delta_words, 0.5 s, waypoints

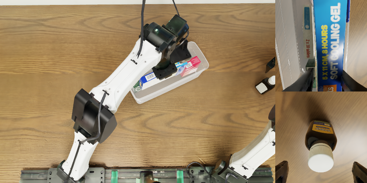R 505 776 317, -3 100 -4, 64 -1 -76, 72. L 87 731 326, 17 98 9, 43 1 -90, 25. Camera 900, 0 95 32, 100 0 0

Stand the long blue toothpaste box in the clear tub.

R right 1 down 17 away 1 tipaway 1 tipright 1 close 8 L left 4 down 55 near 5 tipnear 1 tipleft 1 close 5
